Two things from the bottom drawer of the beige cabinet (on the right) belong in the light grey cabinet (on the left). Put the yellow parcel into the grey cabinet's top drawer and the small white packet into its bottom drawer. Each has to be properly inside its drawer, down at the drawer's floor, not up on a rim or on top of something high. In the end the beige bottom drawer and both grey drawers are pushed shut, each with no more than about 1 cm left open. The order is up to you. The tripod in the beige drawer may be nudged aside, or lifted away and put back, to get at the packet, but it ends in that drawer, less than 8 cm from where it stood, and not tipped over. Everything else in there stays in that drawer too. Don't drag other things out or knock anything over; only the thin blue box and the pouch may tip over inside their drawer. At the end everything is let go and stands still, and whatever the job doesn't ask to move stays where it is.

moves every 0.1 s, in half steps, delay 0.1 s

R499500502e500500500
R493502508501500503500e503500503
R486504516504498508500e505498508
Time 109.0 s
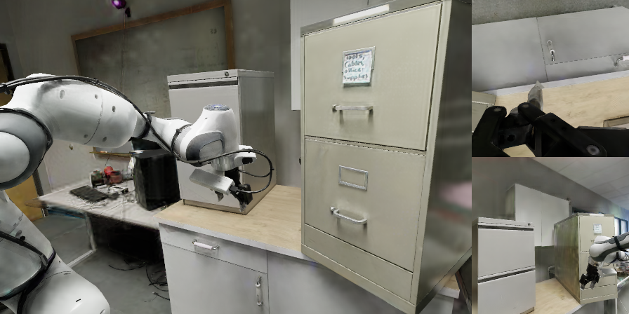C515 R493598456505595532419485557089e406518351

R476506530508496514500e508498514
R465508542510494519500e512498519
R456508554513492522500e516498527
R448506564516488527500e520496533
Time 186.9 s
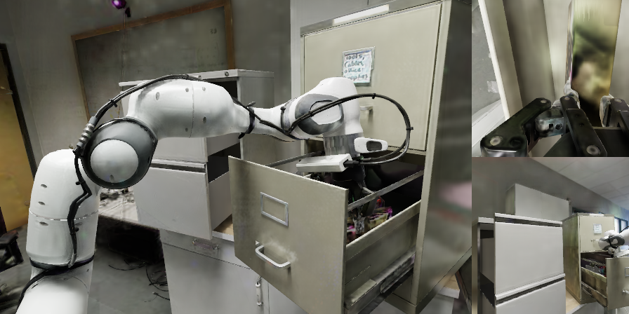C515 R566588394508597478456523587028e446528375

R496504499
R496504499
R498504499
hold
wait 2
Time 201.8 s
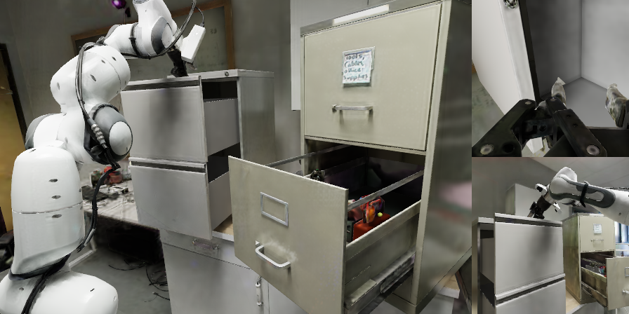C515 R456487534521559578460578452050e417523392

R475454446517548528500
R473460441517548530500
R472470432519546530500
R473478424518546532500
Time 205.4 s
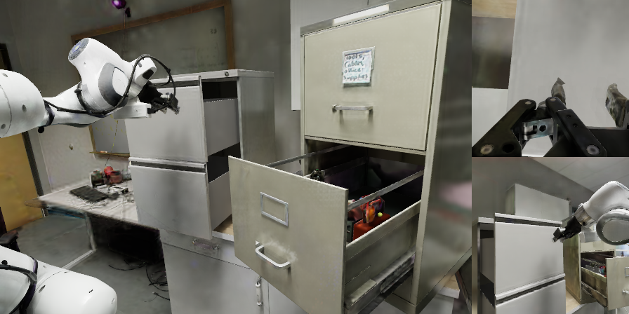C515 R446519488541549577411502546050e393525330

R513468535506500500500
R510466531506500500500
R507464528506500500500
R507464526506500500500
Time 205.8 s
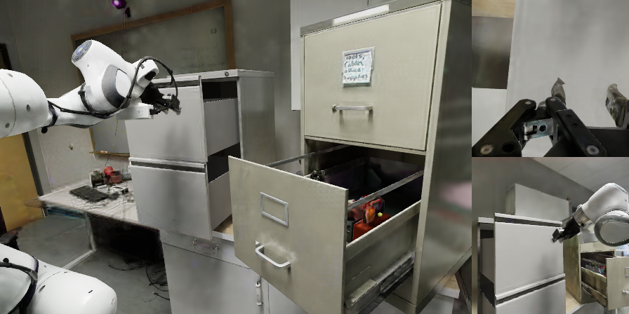C515 R447519489541549577411502546050e394524331

R507464526506500500500
R506468524
R506478519
R502486511
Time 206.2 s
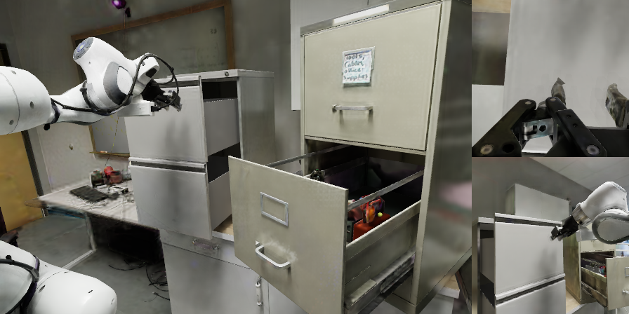C515 R447516492541548578411501546050e394524333

R500494504
hold
R498500495
R498502495
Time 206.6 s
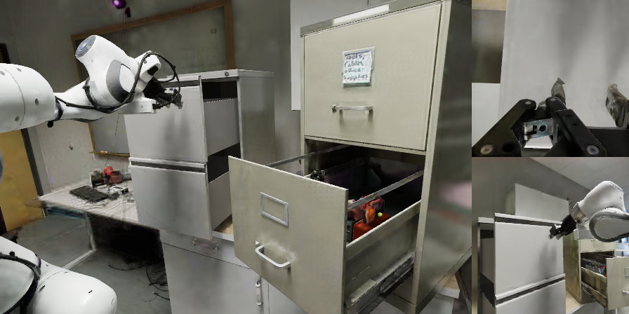C515 R448515493541547578411500546050e395523335

R498502495
R498502495
R498502495
R498502495
R498502495
R498502495
R498504495
R498504495
R500506496
R502504505
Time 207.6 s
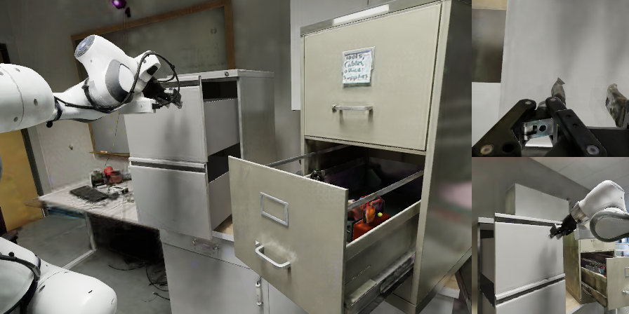C515 R448515493541547578411500546050e395523334

R508502514
R511500521
R515500529
R517498534
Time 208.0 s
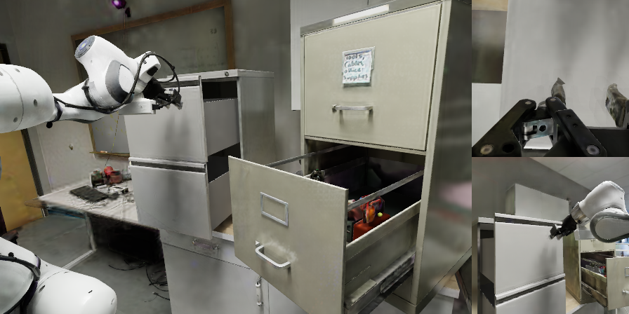C515 R448515493541547578411500546050e395523335

R520496539
R524492550
R527490559
R538488580
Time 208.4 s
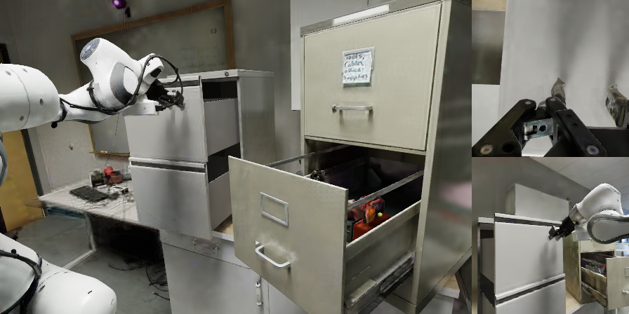C515 R450516495541547578411500546050e396522337

R548488601
R558488620
R564488631
R562488626
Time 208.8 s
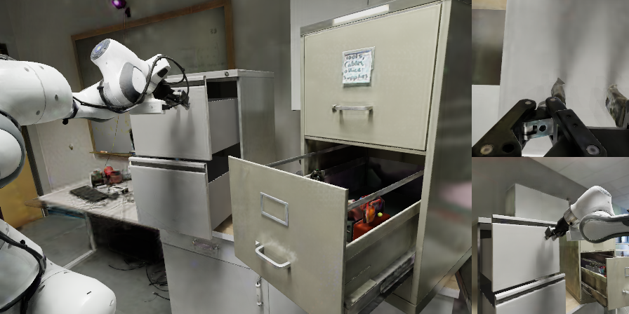C515 R453516503541548578411500547050e398520345

R562488626
R562488626
R557488617
R559488618
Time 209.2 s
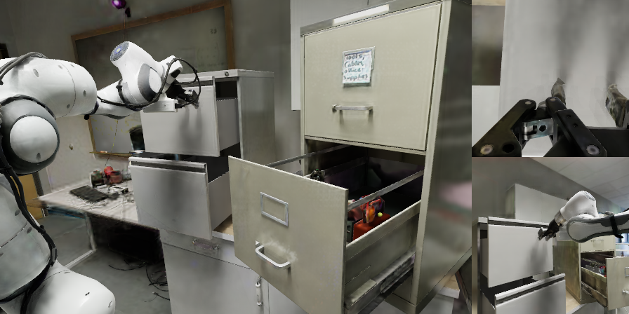C515 R460517516540548578412498547050e403517357

R560488620502496494500
R557488615500496494500
R560486619500496494500
R561488623500496494500
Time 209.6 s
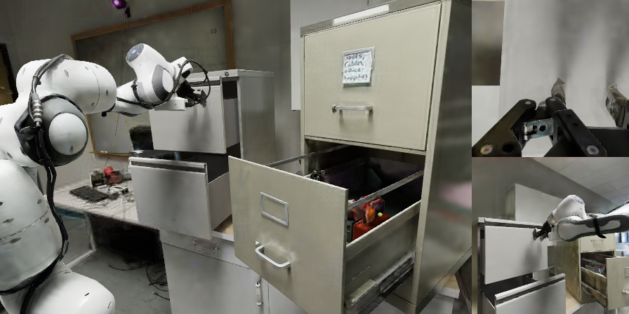C515 R466517527540549578412498547050e409517369

R557486615500498494500
R557488615500498494500
R558488613498498493500
R546488590498498493500
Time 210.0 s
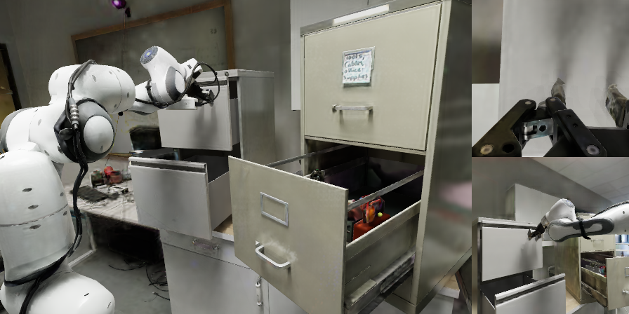C515 R472517540539548579411497546050e415520381

R544488587498498493500
R541490579496498492500
R535490566496498492500
R529492560496498492500
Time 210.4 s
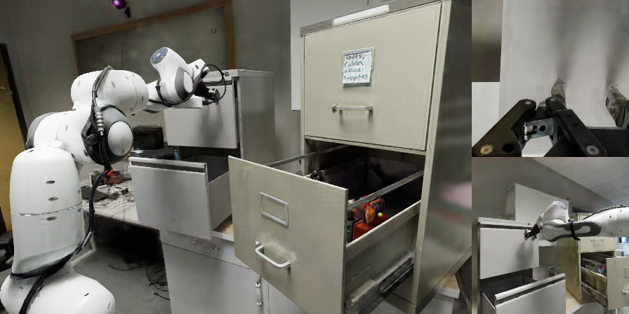C515 R476516549539547579411496546050e419523391

R527494555496498492500
R524496550496498492500
R522498549496498492500
R521498546496498492500
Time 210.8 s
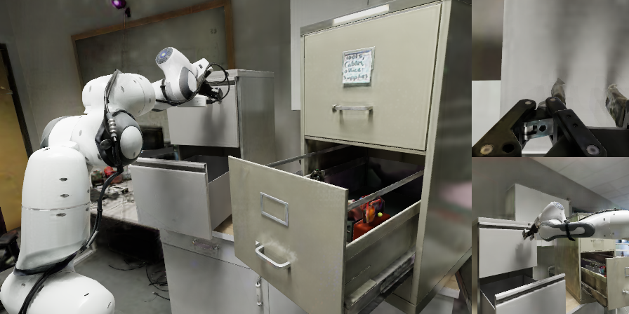C515 R479515553539547579411496546050e422526397

R519500546496498492500
R518500543496498492500
R517502540496498492500
R515502540495498492500
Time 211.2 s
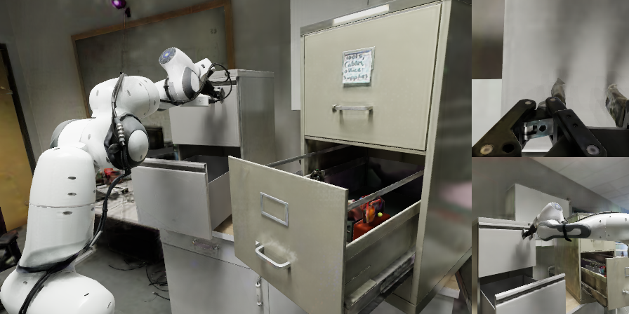C515 R481515556539547579411496546050e423529401

R513504539495498492500
R511504534495498492500
R508504529496498492500
R505504526496498492500
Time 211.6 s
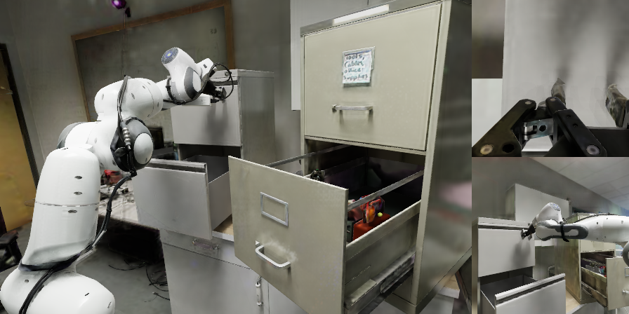C515 R482515559539547579411497546050e425531404

R505504521496498494500
R503504520494498493500
R503504520494498493500
R503504520496498494500
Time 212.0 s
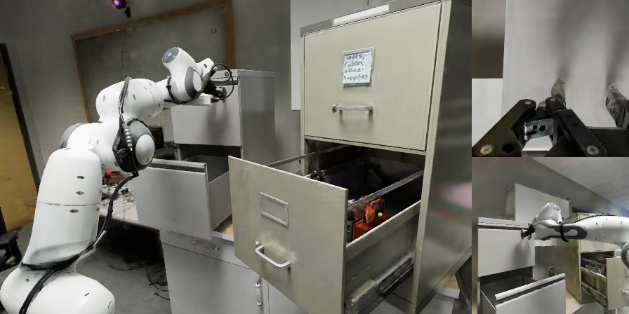C515 R482515559539547579411497546050e425531405

R503506520498500493500
R503506520500500494500
R503506520
R503506520
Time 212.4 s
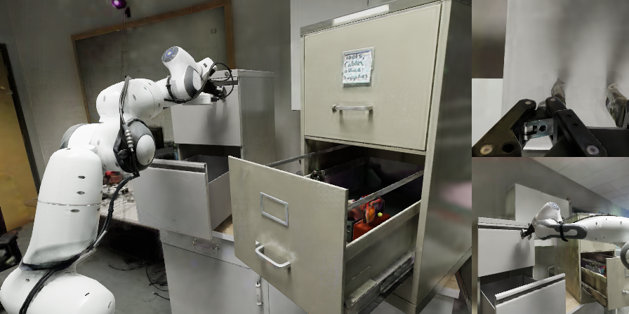C515 R482515559540548578411498546050e425532405

R503506520
R503506520
R490504492500498496460
R479504464500498496460
R468502437500498496460
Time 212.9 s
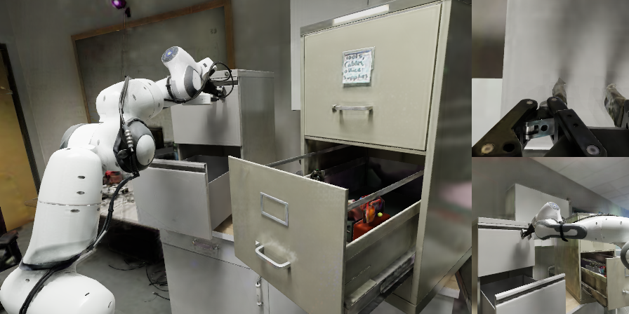C515 R482514559539548579411498546043e425531404

R471502434499500497462
R482502412492498499471
R492502395487494501480
R501506383483490504490
